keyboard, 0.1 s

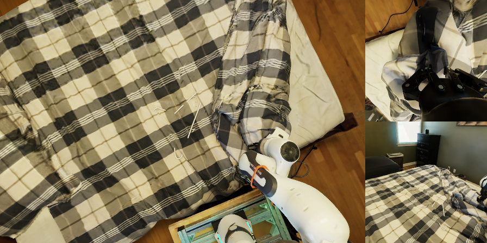R 373 1087 -73, 0 100 0, -99 0 -17, 31. Camera 1192, 0 100 4, 100 0 0

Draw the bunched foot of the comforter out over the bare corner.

> d8 w3 x31
